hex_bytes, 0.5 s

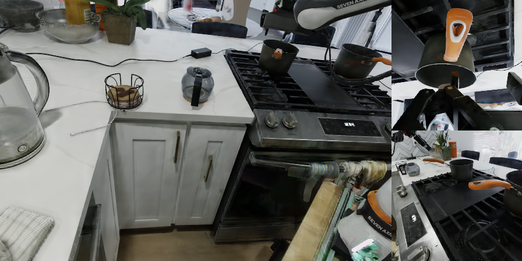R 337 225 921, 18 77 61, -97 2 25, 59. Camera 461, 9 62 78, 99 -14 0

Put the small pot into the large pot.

7056FB8D08177978384DE
